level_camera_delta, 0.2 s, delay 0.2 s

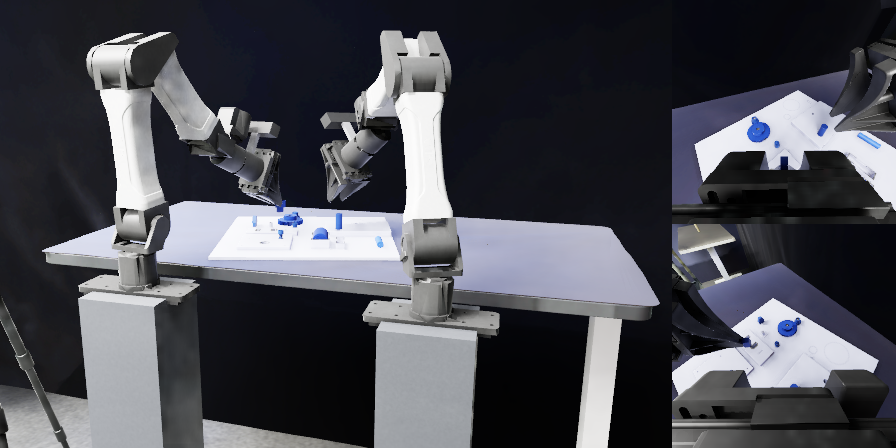R 4 245 1349, -54 64 55, 74 4 68, 36. L -135 258 1352, 58 45 68, 76 -2 -65, 9. Camera 343, 0 22 98, 100 0 0

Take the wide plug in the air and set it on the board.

R491485486509456509501 L517480490504549498491
